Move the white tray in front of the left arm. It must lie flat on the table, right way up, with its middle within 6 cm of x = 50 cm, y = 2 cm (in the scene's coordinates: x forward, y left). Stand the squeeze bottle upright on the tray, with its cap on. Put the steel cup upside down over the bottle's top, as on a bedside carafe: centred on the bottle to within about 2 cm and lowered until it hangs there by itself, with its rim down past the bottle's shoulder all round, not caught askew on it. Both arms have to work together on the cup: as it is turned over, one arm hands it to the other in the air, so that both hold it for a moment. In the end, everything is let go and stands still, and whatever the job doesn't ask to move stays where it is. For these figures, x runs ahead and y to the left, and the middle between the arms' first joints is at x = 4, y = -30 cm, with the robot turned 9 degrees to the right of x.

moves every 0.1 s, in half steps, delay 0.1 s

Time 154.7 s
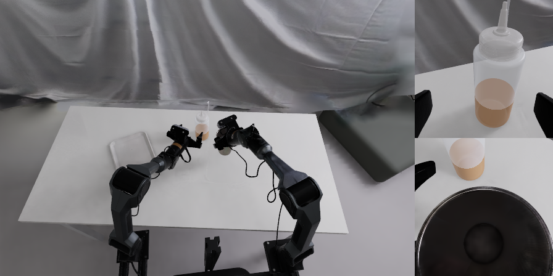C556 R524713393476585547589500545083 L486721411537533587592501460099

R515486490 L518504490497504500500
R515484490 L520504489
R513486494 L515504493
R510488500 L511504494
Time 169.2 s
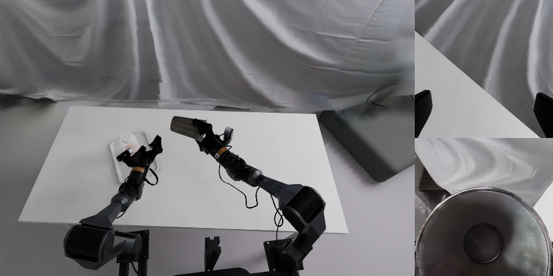C556 R491681386434500575499600499083 L447701382515517597568427503099

L558442486504514448500
L554442484502514446500
L554442481501514448500
L558442479501516450500
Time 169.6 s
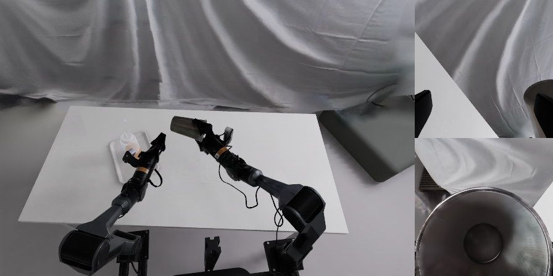C556 R491681386434500575499600499083 L457693379525510596540408499099

L558442476501516450500
L554442474501516450500
L550442472498518450500
L548442471497518449500
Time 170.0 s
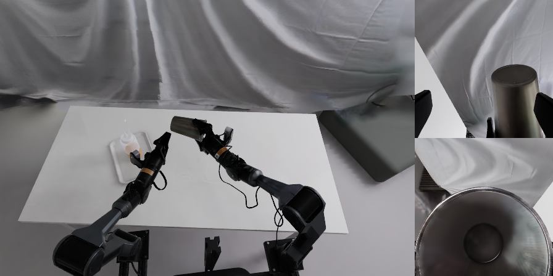C556 R491681386434500575499600499083 L466687375535504593515401499099

L533454481496512464500
L520468489502508483500
L507476496503502495500
L505480496
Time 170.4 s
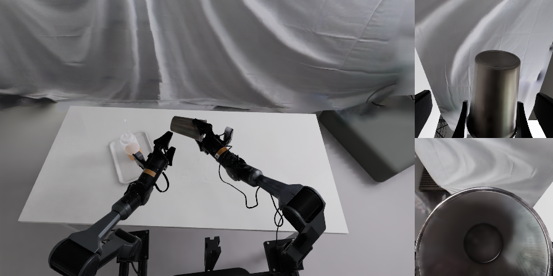C556 R491681386434500575499600499083 L470684373540501592500400501099

L503480497
L502478499
L502482499
L502490499
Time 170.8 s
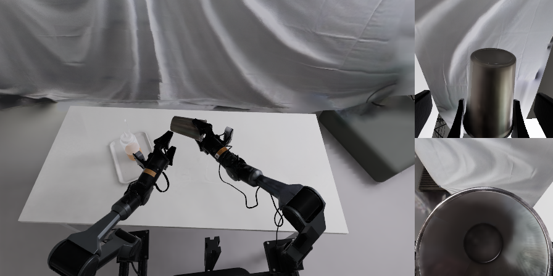C556 R491681386434500575499600499083 L471682372540500591500400500099

hold
hold
hold
L505496512
